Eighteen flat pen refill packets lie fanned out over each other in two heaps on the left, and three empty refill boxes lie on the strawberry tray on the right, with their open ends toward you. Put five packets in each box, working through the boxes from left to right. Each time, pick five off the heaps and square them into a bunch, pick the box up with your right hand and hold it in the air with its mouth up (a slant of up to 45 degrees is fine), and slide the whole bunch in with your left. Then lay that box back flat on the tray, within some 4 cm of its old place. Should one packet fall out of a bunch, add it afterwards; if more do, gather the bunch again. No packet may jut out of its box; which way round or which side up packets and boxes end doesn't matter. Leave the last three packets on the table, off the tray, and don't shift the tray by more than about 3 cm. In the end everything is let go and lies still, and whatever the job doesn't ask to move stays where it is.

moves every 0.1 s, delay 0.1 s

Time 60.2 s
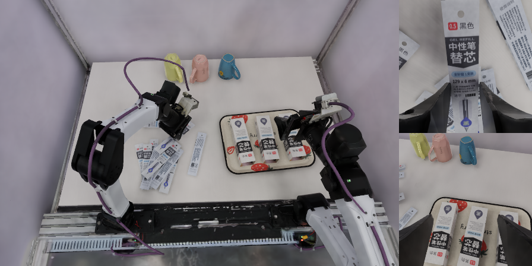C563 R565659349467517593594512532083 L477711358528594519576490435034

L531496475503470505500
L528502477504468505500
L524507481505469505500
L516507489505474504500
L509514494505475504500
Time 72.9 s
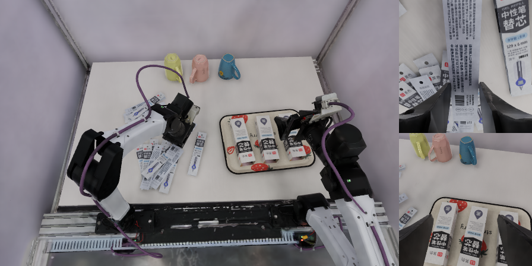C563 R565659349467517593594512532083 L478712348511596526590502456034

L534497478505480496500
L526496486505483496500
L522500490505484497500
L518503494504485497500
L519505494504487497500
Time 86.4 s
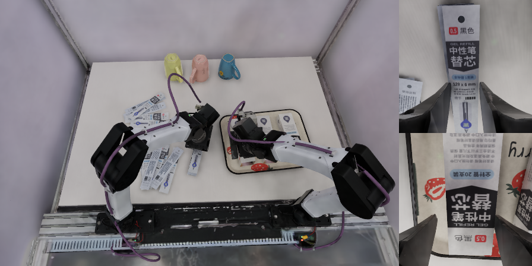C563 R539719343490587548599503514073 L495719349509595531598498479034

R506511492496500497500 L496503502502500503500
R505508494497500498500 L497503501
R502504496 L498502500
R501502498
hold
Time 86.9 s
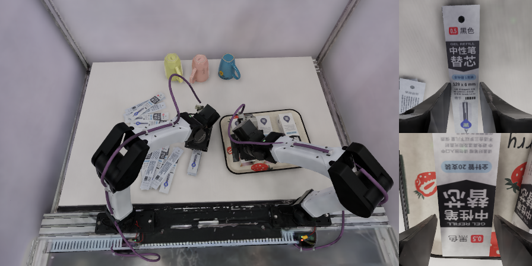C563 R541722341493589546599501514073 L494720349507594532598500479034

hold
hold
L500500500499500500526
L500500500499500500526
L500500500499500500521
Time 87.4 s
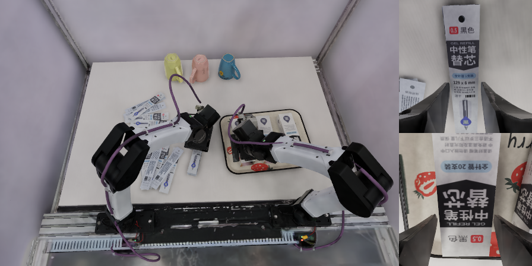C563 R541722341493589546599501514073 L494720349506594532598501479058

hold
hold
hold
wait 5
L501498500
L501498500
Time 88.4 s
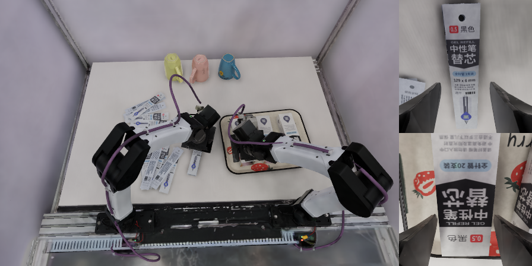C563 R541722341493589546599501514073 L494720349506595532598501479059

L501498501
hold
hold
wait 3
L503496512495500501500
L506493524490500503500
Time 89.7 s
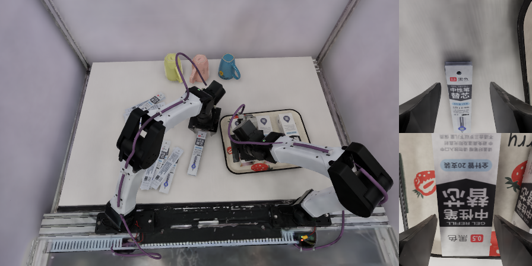C563 R541722341493589545599501514073 L499719366504598518598500481059

L497509504485501505500
L496510504487501504500
L492510499490500504500
L491510493493500503500
L492506491495500502500
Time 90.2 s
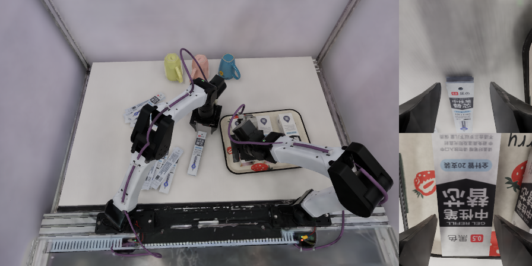C563 R541722341493589545599501514073 L500722370501600507598501480059

L495506493497500501500
L495509494497500501500
L495510494497500502500
L494512493497500502500
L494513493497500502500
L494514493497500502500
L496513495
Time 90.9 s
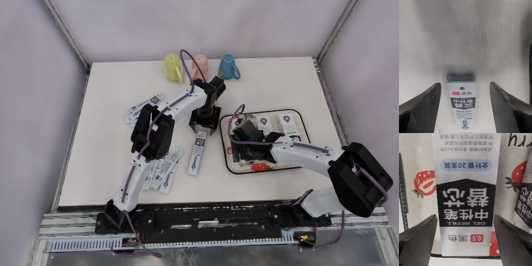C563 R541722341493589545599501514073 L499723369500600506598501479059

L497513496
L497512497
L497511496
L496510496
L496509496
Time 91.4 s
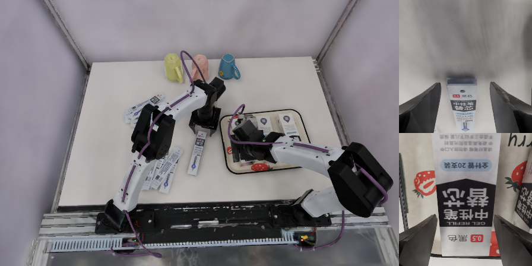C563 R541722341493589545599501514073 L499724369500600506598501479059

L496509496
L497507497
L499504499
L499503500
L499503500
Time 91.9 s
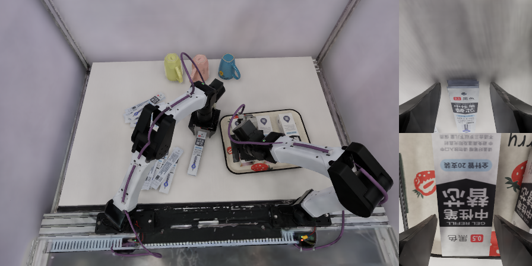C563 R541722341493589545599501514073 L498726368500600504598501479059

L499503500
L500503500
L500502500
L500502499
R500500500500500500474 L500502500500500500466
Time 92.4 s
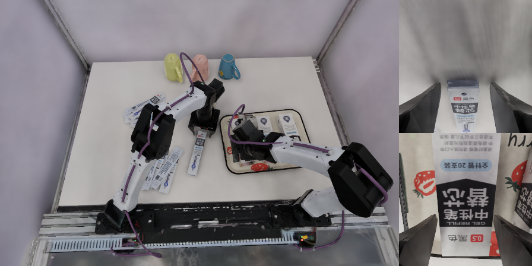C563 R541722341493589545599501514073 L498726368500600504598501479059

R500499500501500500474 L500502500500500500466
R500500500500500500481 L500501500500500501475
R500500500500500500493 L500501500500500501492
R500500500500500500493 L500501500500500501492
R500500500500500500493 L500501500500500501492
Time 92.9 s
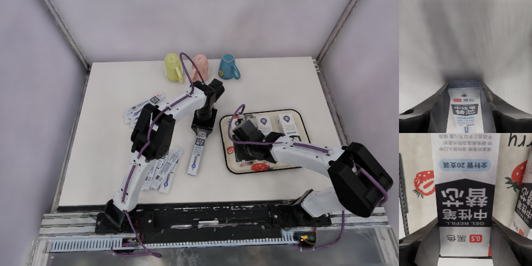C563 R541722341493589545599501514054 L498726368501600504598500479034

hold
hold
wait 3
R500477500 L499483499508500498490
R500455500 L499465498516500496490
R499443500494504504490 L498453498524500494490
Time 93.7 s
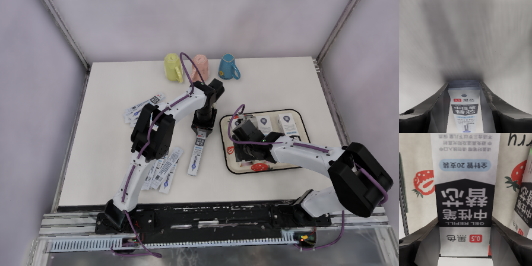C563 R542720340494590544599500514054 L498726367502600507598500479034

R497438501490509510490 L499442500529499493490
R499448497483512512490 L508435507534499488490
R504460491477513512490 L512433511537499486490
R502466487474513512490 L510436510537499486490
R499469487473513513490 L508440508536498487490
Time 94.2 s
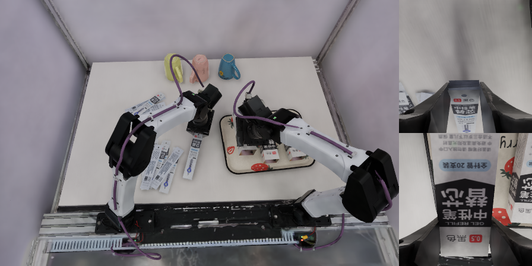C563 R539698344486593533599514500054 L495711362505594534597503477034

R497473488473513514490 L507442505536498487490
R495473489473513515490 L506442504536497486490
R491475493474513515490 L505442500537497486490
R487476495474513515490 L504442499537497485490
R483477498474513516504 L503444495537497485490
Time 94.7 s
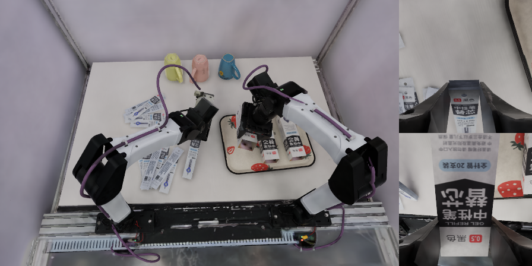C563 R537689345476597509594525478054 L494699356512576564597504476034

R481477500474513516500 L501445492537497484490
R478476503474514517490 L500443488537497484490
R475475505474514517490 L498441485537497484490
R475475505476514516490 L497436484534497484490
R475475505477513516490 L496432485533496484490
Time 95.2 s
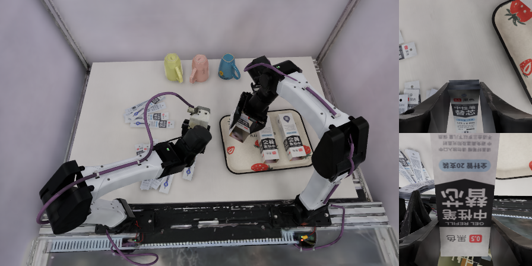C563 R529684350462592489584530456054 L493689346521548585597504474034

R479477503480511514490 L495435489528495485490
R480476503481511513504 L495433495521499487490
R480476504481511513500 L494434500514504490490
R481476505481511513490 L494435502509507492490
R481477506481511513490 L498431501507511492490
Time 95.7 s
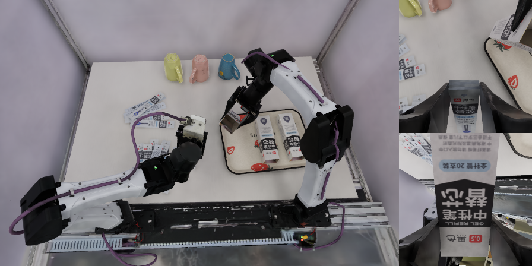C563 R521679354449583478575529440054 L493672342527526593596502472034

R482477506480511513490 L501431500505513493490
R482477506481511513490 L501437498504515495490
R484477505481511513490 L502440496503517496490
R485477504481511513504 L502441496503517497490
R486477505481511513500 L502439495503518497490
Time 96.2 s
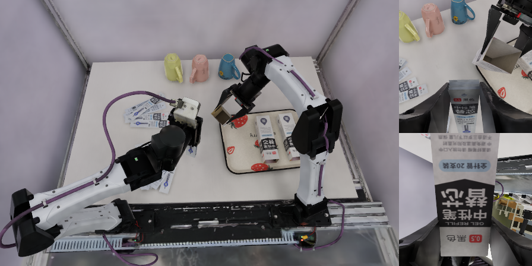C563 R515675358439573470564524427054 L493653345539522589592499460034

R489480504484509511490 L502451494503514497490
R490482504484509511490 L503452494503514497490
R491484504484509512490 L504453494503515497490
R491484505483510513490 L504444497503516496490
R493486505486508512504 L503449496504513495490
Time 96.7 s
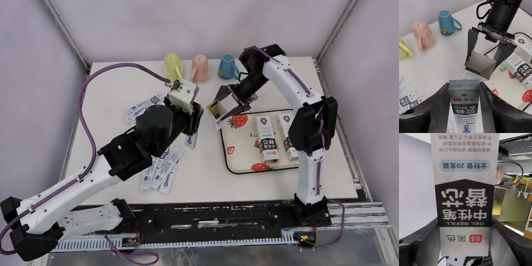C563 R511672359430563466555517419054 L494638346552521583585498448034

R493490505485509512500 L505449496504514496490
R493494505483509512490 L508451496503515497490
R493496505481510513490 L508445500504516496490
R495494505485509512490 L506452497504514496490
R495494506485509512490 L507453496504515496490
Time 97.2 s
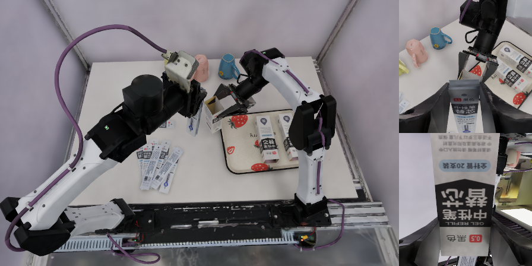C563 R509673361423552464547509412054 L497623350562520576578497437034

R495494506485510513490 L509452497504516496490
R495492507484511514504 L512445503505517495490
R497490505487509513500 L515445506505518495490
R499482504493506511490 L517448506505520495490
R500477503497504510490 L517453504505520496490
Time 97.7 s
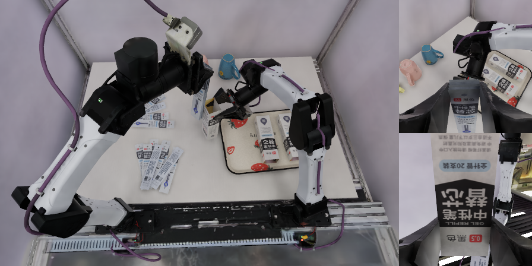C563 R507677363417543464538497408054 L502609357573517566568495426034

R502477501498503508490 L521464507505520496490
R503478499498502507504 L522474507505519496490
R503479498498502507500 L521480507505518496490
R503481498499501506490 L514482502505515497490
R502485497499501505490 L508484496506513496490
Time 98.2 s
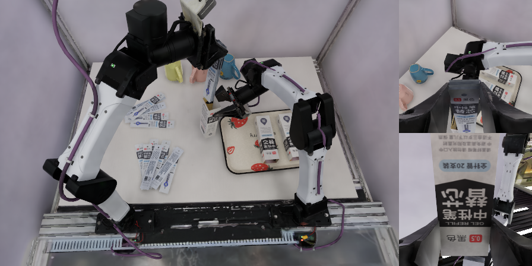C563 R507674364414538466536498407054 L511606368584517552554494416034

R501491497 L502486490507512495490
R500497497498500501504 L499487488507511495490
R500502499 L499487490508509494490
R500503500499500499490 L498479490510508493490
R500504500 L498475489511508492490
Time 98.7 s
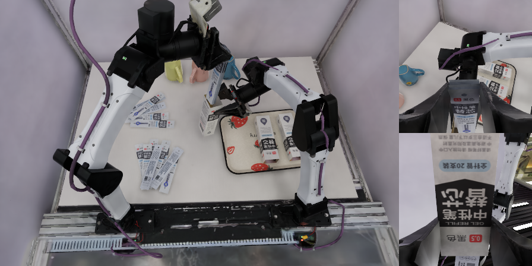C563 R507671363413535466536499407054 L514613370588520543546491412034

R500504500 L496472489511507492490
R500504500499500499504 L496472489511507492490
R500503500 L495472489511506492490
R500503501500500499490 L495471488511505493490
R500503501 L494468487511504493490
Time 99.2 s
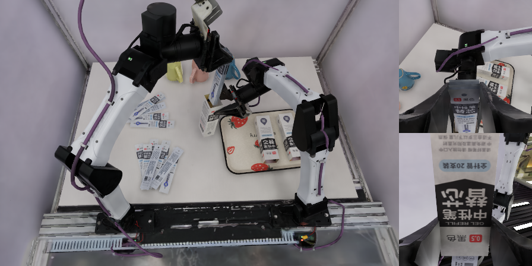C563 R507671363413535466536498407054 L515617371590519539542490410034

R500503501 L493465486511504493490
R500503501500500499504 L493465486511503493490
R500502501 L492466486510503494490
R500502501500500499490 L492469487509502494490
R500502501 L494476490507502496490
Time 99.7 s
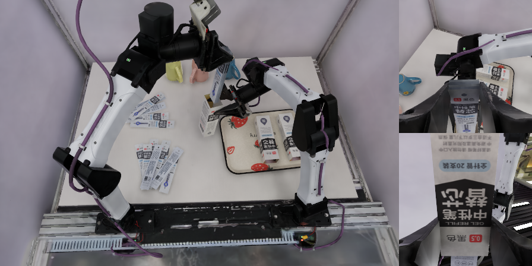C563 R507671363413535466536498407054 L514611368592513538539495408034

R500502501 L498488496504501498490
R500502501500500499504 L501501501
R500502501 L503508505
R500502501500500499490 L502509505497499501490
R500502501 L503509505497499501490
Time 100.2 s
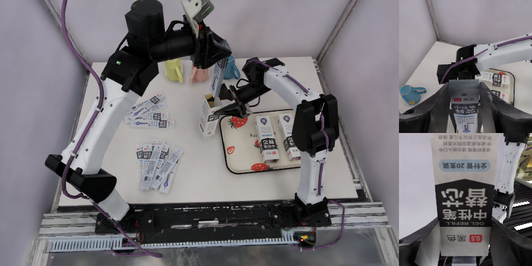C563 R507671363413535466536498407054 L513605366592508537537499407034

R500502501 L502508505497499501490
R500502501500500500504 L502508505
L502507504
R499501501500500500490 L500504502
hold
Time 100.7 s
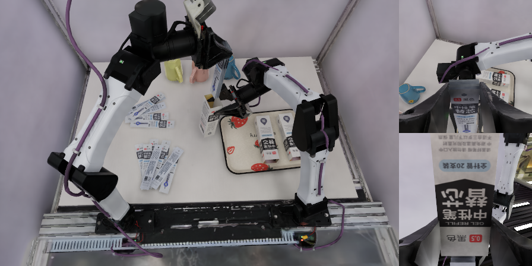C563 R507671363413536466536498407054 L514607367592510537537498407034

hold
R500500501501500500504
hold
R500499500501499500490
L499498499
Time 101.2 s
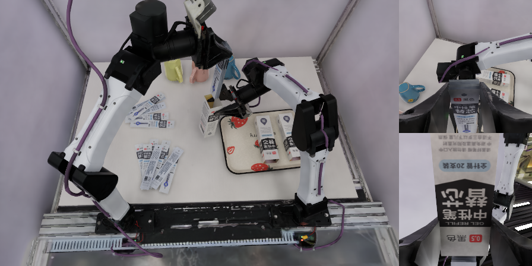C563 R507672363413536466535497407054 L514608368592510538538497408034

L499498498
R500499499501500500504 L499498498
L499498498
R500499499501500501490 L499498498
L499503497
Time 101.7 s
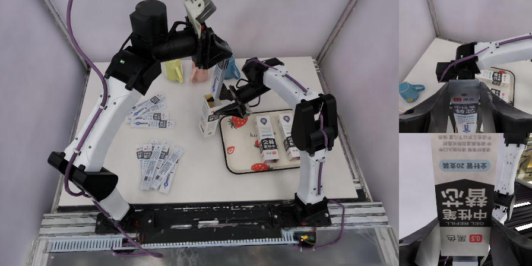C563 R507672363413536466536497407054 L514608368592510538538497408034

L498508496
R500499499501500501504 L498513496
L497510496503500499490
R500499499500500500490 L497509496505500497490
R500498498 L496511497505500497490
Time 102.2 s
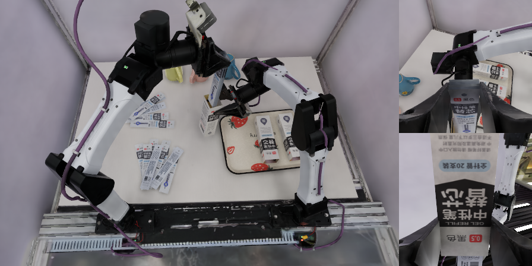C563 R507672363413537466536498407054 L513616367592513538538495408034

R500497498 L496524498504500498490
R500495498499500502504 L496536500
R499494498 L497549502
R499490499499500504490 L497559502497501503490
R498488499499500505490 L498569504495501505490
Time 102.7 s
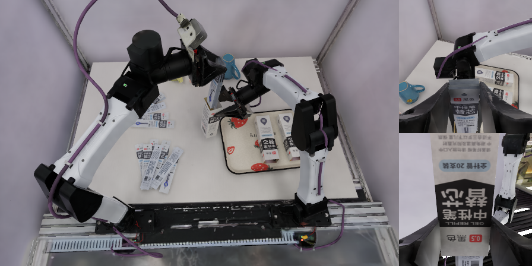C563 R508675363415540466536498407054 L511618363592500539538502408034

R498486499498500505490 L497581506492500508490
R498486499498500506504 L499579509489500511490
R498485498498500506500 L500577513485499513490
R498484498497500507490 L501576516483499516490
R498484498497500507490 L501575516482498516490
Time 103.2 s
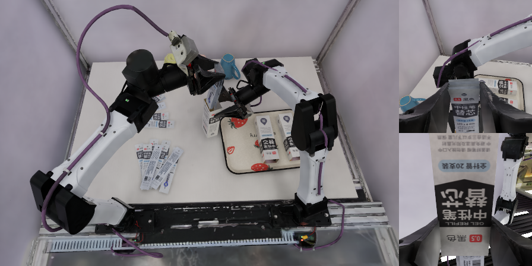C563 R508676363416542467536498407054 L510619360593490535536508407034

R498484498497500506490 L500577516482498517490
R498484499497500506490 L500577517482498517490
R498485499498500506490 L500577517482497517490
R497485500499500507490 L500578517482497517490
R497486500499500507490 L500579517481497518490
